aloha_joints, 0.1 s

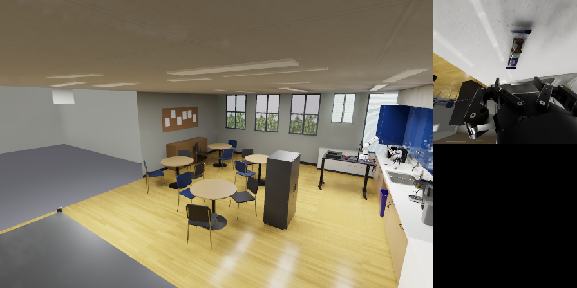R joints -17 40 4 -103 -55 126 130, 578 -271 105, -16 -61 -78, 97 -26 1, 87. Camera -350 -6208 1535, -54 82 -21, 83 55 0
[-0.293, 0.692, 0.062, -1.803, -0.962, 2.204, 2.268, 1.00]

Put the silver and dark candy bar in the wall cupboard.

[-0.280, 0.756, 0.060, -1.712, -0.910, 2.131, 2.280, 1.00]
